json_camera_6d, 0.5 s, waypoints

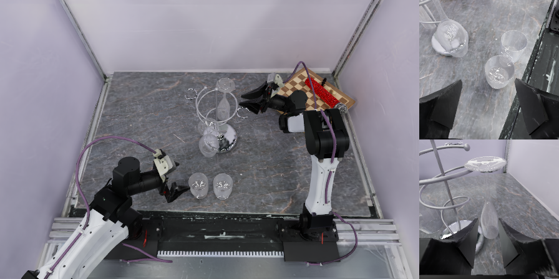R 131 -155 980, -96 -27 2, 24 -84 48, 35. L -94 120 843, 86 -21 47, 43 78 -45, 89. Camera 952, -3 -50 -87
{"right": {"position": [0.131, -0.155, 0.980], "rotation": [0.112, -0.467, -0.877, 0.245, -0.843, 0.480], "gripper": 0.035}, "left": {"position": [-0.094, 0.120, 0.843], "rotation": [0.270, -0.587, -0.763, 0.435, 0.782, -0.448], "gripper": 0.089}}

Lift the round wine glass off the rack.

{"right": {"position": [0.131, -0.155, 0.980], "rotation": [0.112, -0.467, -0.877, 0.246, -0.842, 0.480], "gripper": 0.035}, "left": {"position": [-0.079, 0.036, 0.807], "rotation": [0.269, -0.679, -0.683, 0.769, 0.578, -0.272], "gripper": 0.090}}
